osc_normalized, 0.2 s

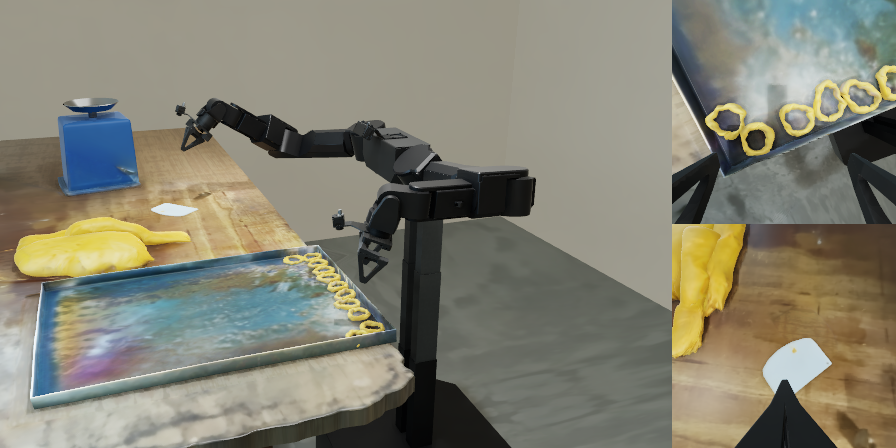R 705 -365 220, 69 9 -72, 14 -99 1, 0. L 418 558 133, 29 -11 -95, -38 -93 0, 99. Base. Camera 905 1814 730, -30 -89 -34, -95 32 0

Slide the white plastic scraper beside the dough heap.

[0.000, 0.000, 0.000, 0.000, 0.000, 0.000, 1.00, 0.000, 0.000, 0.000, 0.000, 0.000, 0.000, -0.98, 0.047, -0.011, 0.000]
